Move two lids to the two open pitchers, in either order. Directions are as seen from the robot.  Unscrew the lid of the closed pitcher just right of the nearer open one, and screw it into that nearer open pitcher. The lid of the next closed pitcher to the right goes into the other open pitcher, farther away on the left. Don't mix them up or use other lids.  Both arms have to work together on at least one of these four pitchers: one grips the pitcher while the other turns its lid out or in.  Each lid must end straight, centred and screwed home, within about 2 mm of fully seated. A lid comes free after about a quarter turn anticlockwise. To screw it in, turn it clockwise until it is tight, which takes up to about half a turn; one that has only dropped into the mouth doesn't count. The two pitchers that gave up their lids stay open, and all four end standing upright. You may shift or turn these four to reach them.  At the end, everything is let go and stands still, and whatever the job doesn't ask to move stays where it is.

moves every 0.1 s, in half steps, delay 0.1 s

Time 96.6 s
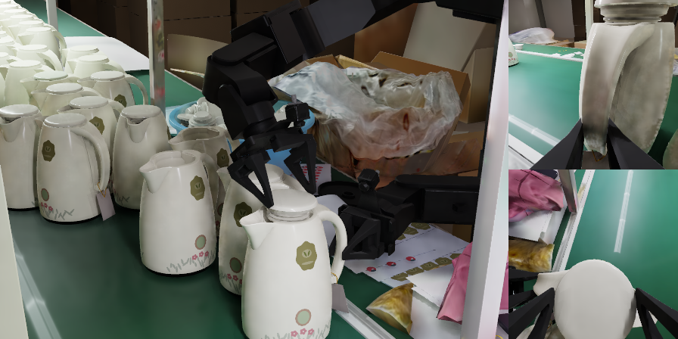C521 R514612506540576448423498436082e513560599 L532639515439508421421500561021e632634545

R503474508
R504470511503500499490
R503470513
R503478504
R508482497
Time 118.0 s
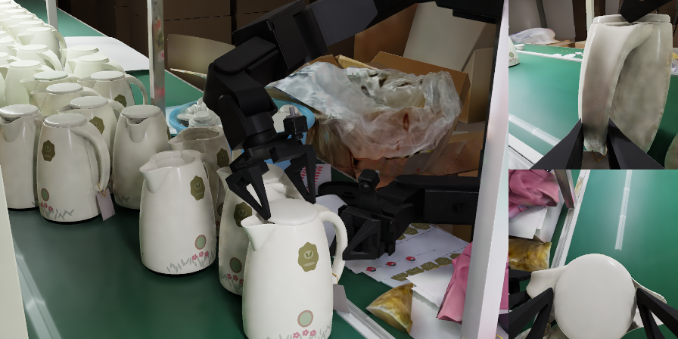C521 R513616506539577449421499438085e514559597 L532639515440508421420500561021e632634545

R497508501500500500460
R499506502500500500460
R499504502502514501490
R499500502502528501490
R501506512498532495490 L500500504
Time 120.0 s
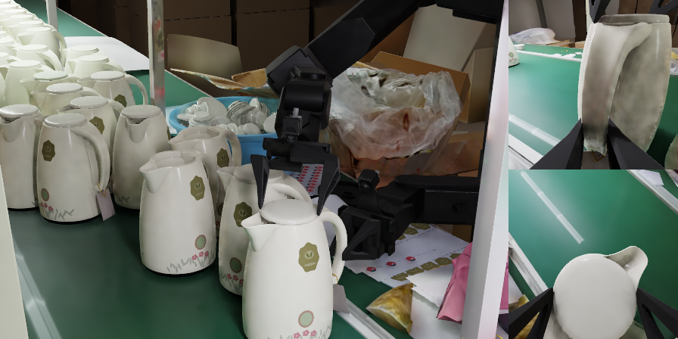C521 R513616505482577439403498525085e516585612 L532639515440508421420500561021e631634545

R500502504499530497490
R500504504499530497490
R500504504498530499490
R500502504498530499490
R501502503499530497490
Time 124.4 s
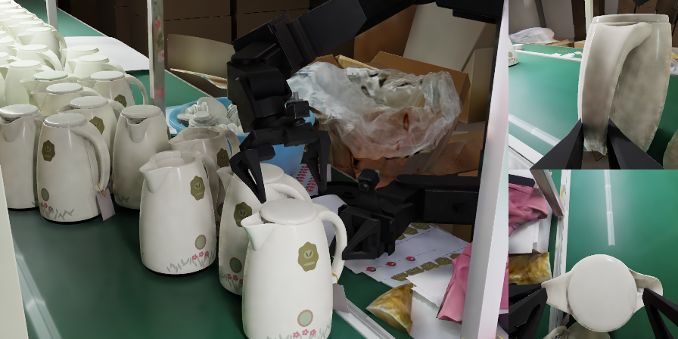C521 R515611507531576443412501453099e509567610 L532639515439508421421500561021e632634545

R487512491503472504500
R479514492504488504500
R486512493
R491512495
R498514495
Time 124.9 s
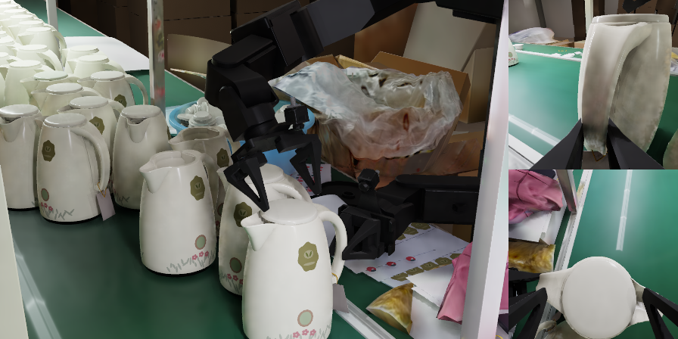C521 R514613507540576449421501439099e513560600 L532639515439508421421500561021e632634545

R504514493
R505510494
R507506495
R506504496
R507502495
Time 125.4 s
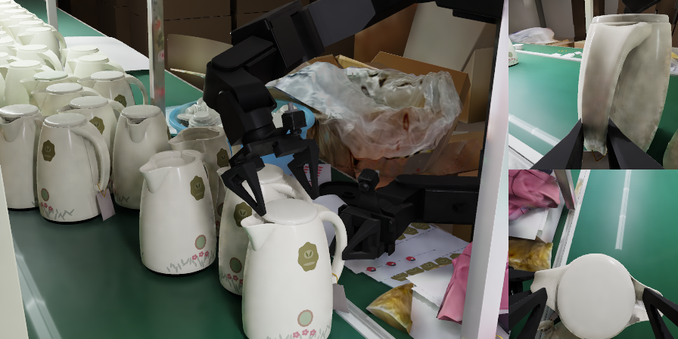C521 R513615506539576449421500439099e513560599 L532639515439508421421500561021e632634545

R507502495
R507502495
R506502496
R504502497
hold
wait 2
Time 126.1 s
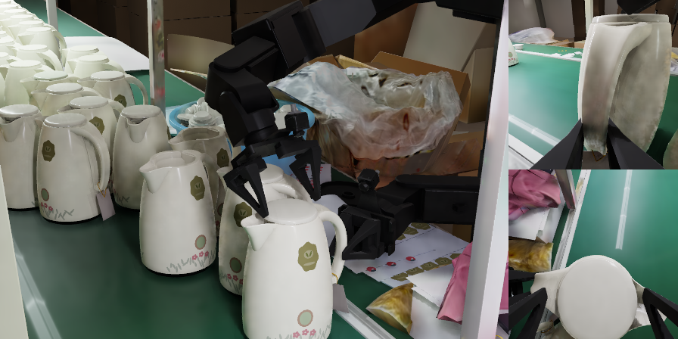C521 R514615506539577449421500439099e514560598 L532639515439508421421500561021e632634545

hold
hold
R496500498500500500488
R495500497500500500488
R494506499500502500494
R496510500
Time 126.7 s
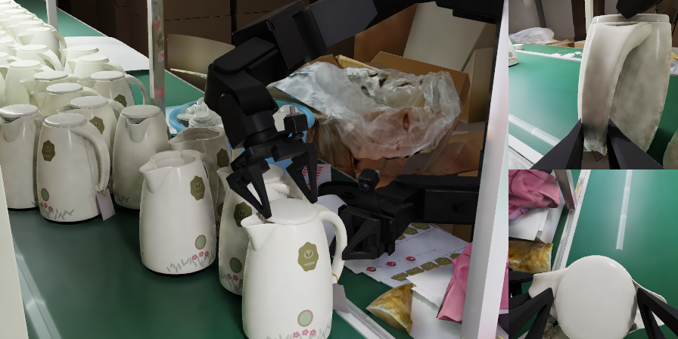C521 R514616506540577449421500439086e514560597 L532639515439508421421500561021e632634545

R497512501
R499512502
R499508502
R497506501
R497504501
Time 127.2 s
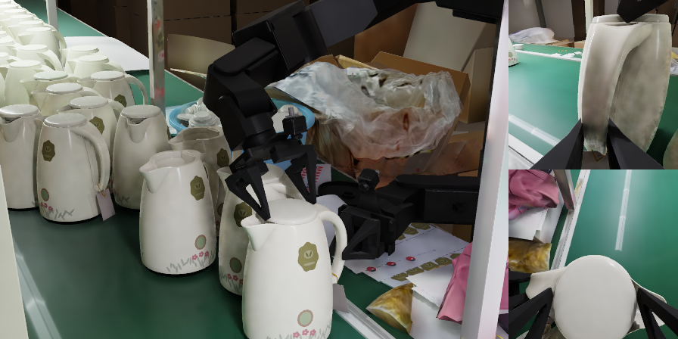C521 R514616505540576448421500439087e514560597 L532639515439508421421500561021e632634545

R499504502
R499506502
R499506502
R499506502
R499506502502500501460
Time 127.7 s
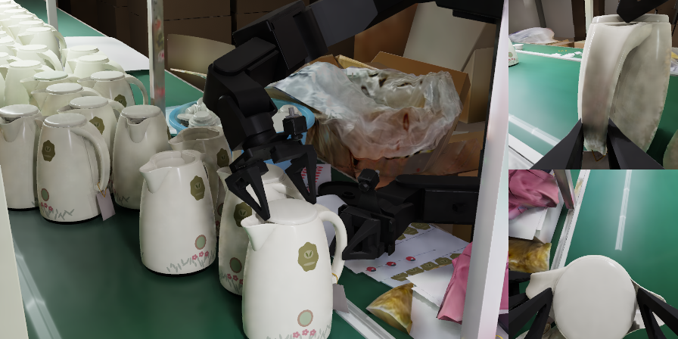C521 R513616505540576449421500439087e514559597 L532639515439508421421500561021e632634545

R499504502502500501460
R497504501502500501460
R497504501502500501460
R497506501502500501460
R501504503501514503490
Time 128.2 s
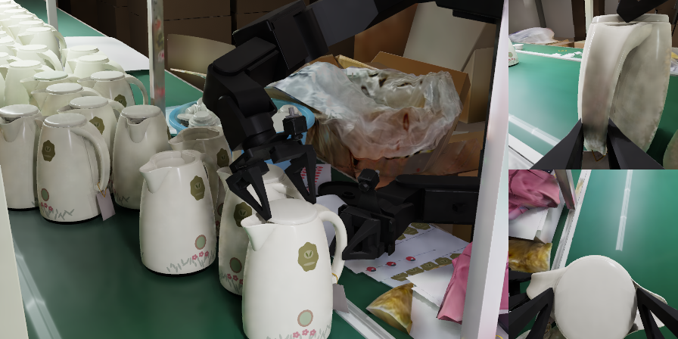C521 R514616505540576449421500438085e514560597 L532639515439508421421500561021e632634545

R502500505503528504490
R502504514496532496490 L498500504
R500500500500500500490 L495500511
R500500500500500500490 L495500511
R496504494504510502490 L495502506
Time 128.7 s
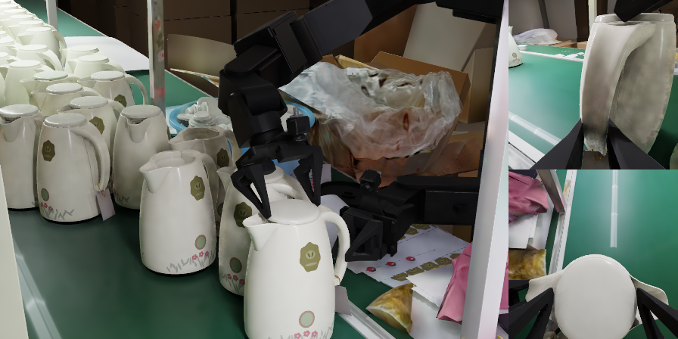C521 R514616504531578446414499449085e512566604 L533639514441508420419500559021e632634545

R498500504496506498490 L495502509
R496500507 L495502511
R497500505 L495500511
R497500505 L493500510
R495502511497506496490 L493500510
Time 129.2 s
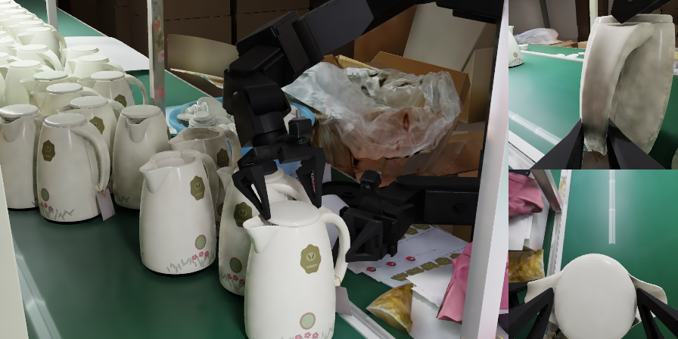C521 R514616504529579446413499451085e512566603 L533639513441508419419500559021e632634545

R492502516496510496490 L493500510
R500500500500500500490 L495500511
R500500500500500500490 L495502511
R500498496 L495500509
R502496496 L495500506
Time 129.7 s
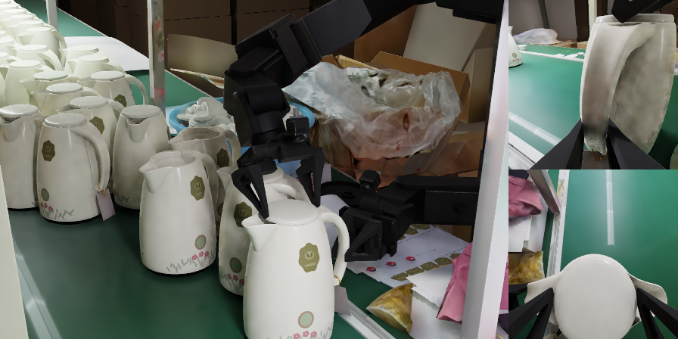C521 R514616504528577443411499454085e511567605 L533639514441508420420501559021e632634545

L496500507
L496500507
R498500504498506499490 L496500507
R495502509499512497490 L496500507
R495502513497512496490 L496500507
R494504512497516496490 L497500505
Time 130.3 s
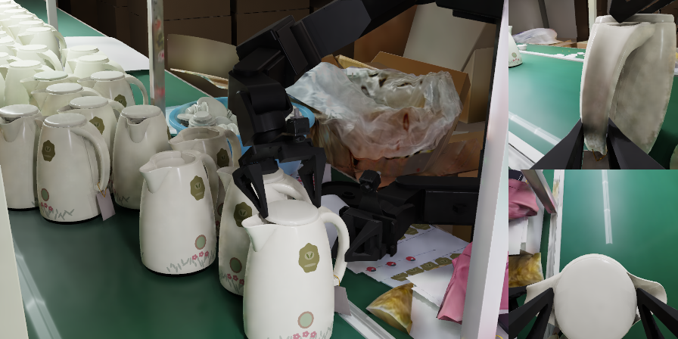C521 R514616504525578442409499458085e511569607 L533639514441508420420501559021e632634545

R495504511499518497490 L497500505
R495504509499520497490 L498500504
R495504509499520497490 L498500504
R497504510499518497490 L498500504
R497504510498518499490 L498500504
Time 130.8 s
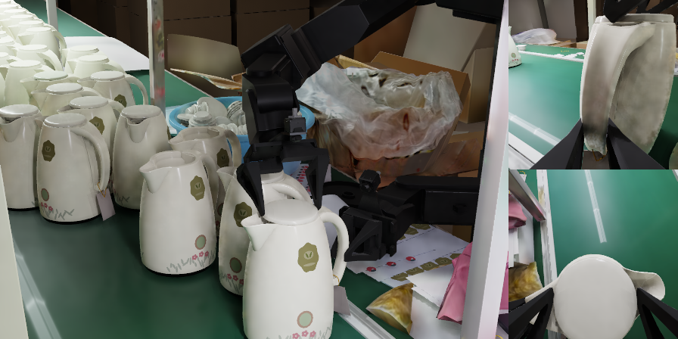C521 R513616505516577439404499474085e510574611 L532639514440508420420501560021e632634545

R500500500500500500490 L497500505
R500500500500500500490 L496500507
R495500497 L497500505
L497500505
L498500504
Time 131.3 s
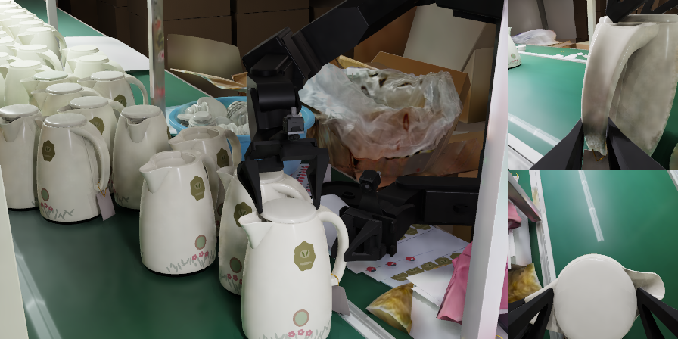C521 R513616506513577438403499478085e510576613 L532639514440508420420501560021e632634544

L498500504
R498498499500502500516 L497500505502500501524
R498498499500502500516 L498500504502500501524
R501498498500500500515 L498500504502500501522
L505500491502496501505
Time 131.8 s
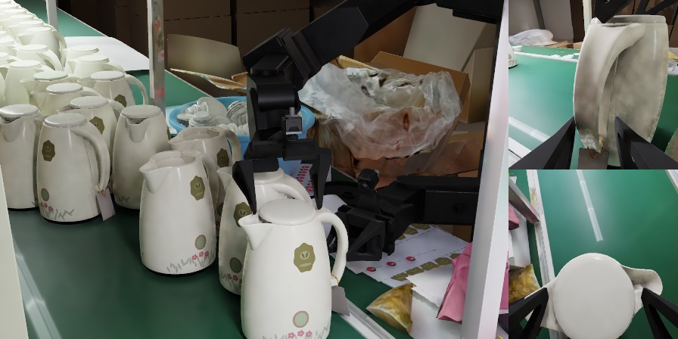C521 R512616505512577438402499479098e510576613 L531639515438508422421501562042e632634544

L504500493
L503500495
L503500495
R500482500 L503500495
R500464500 L502500496
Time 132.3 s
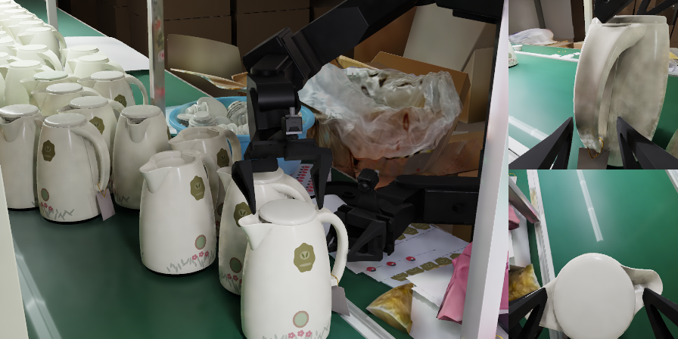C521 R512616506512578438402499479099e510575613 L532639515439508421421500561044e632634545

R501444512 L512498513
R492426525 L522498527
R477418542494500504500 L526498538
R462432557496504504500 L521502538
R468442555496504503500 L512498533
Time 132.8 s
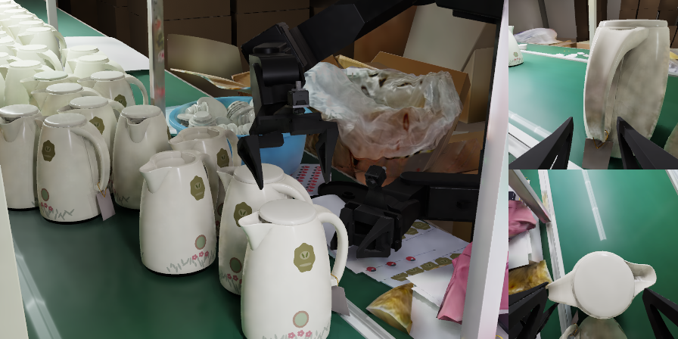C521 R514606511514578440403500477099e508574617 L536638518440508420420500560044e634635547

R480448544 L511496528
R486462524 L514494530e509500500
R485476512 L517492533e510500498
R485486508 L513488531496506498500
R483488507 L514492521
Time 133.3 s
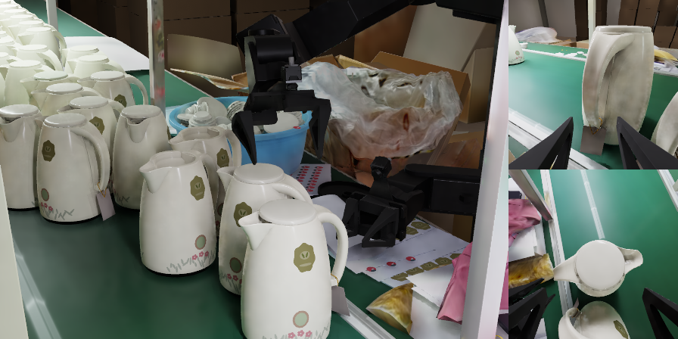C521 R512600517514578439403500477099e505572624 L538636524440509420420499560044e636635549

R483488507 L513496518
R485488508 L512494515
R491492504 L512496517
R497496501 L512496517
L512498517
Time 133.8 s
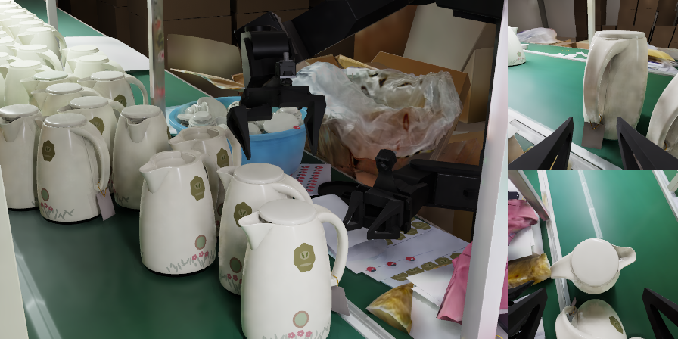C521 R510599518513578438402499479099e505572625 L541634526440509420420499560044e638635550

L510500512
L505502507
L504502506
L504500506
L504502506
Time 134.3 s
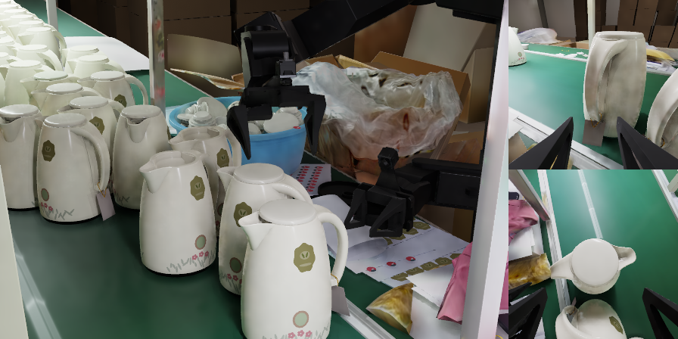C521 R510599518513578438402499478099e505572625 L542634527440509420420499560044e639635551

L504502506
L503504504
hold
hold
hold
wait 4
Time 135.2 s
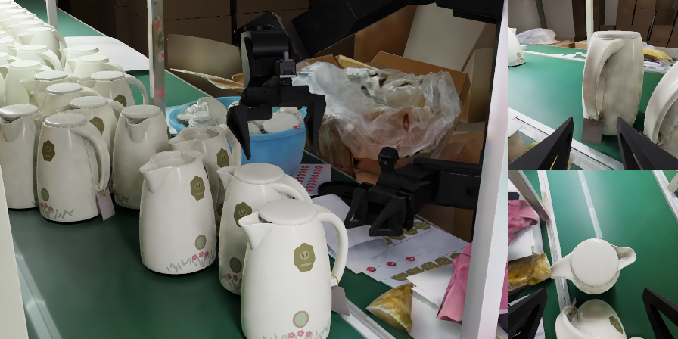C521 R510599518513578438402499478099e505572625 L542634528439509421421500561044e639635551

hold
hold
hold
hold
hold
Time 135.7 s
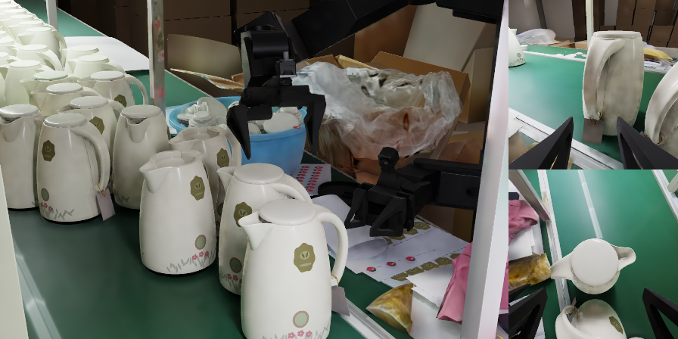C521 R510599518513578438402499479099e505572625 L542634528439508421421500561044e639635551

hold
hold
hold
hold
hold
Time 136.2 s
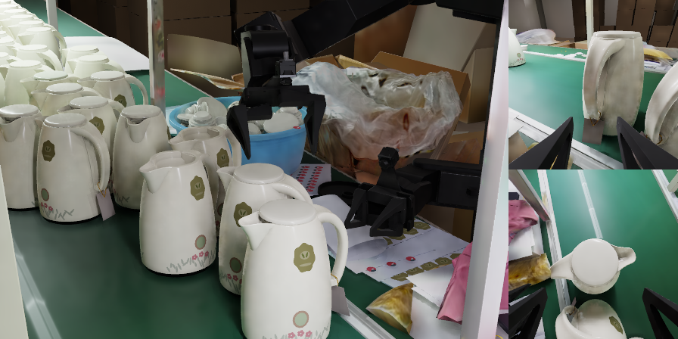C521 R510599518513578438402499479099e505572625 L542634528439508421421500561044e639635551

done
